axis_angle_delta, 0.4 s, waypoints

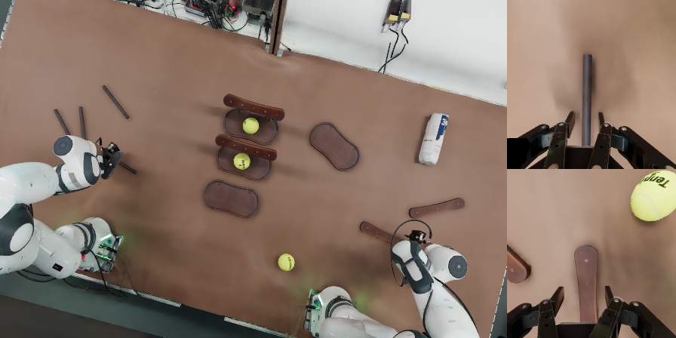R 317 -729 67, 3 3 -100, -99 16 -2, 62. L 316 536 17, -3 -9 -100, -97 25 0, 37. Camera 367 -64 1436, 6 1 -100, 28 -96 1

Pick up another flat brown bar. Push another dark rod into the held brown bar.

right position: -0.1 -0.5 -4.1; rotation: -0.65 0.66 0.37 2.4
left position: 0.0 0.0 0.0; rotation: -0.71 -0.71 0.02 0.1; gripper: 3.6
